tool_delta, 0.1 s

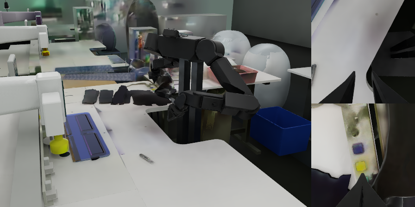R -13 728 2511, -6 92 38, 99 -1 17, 0. L 83 661 1572, -46 84 28, 66 11 75, 30. Base. Camera 794, 0 34 94, 100 0 0

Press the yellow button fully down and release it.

R500499509501500500500
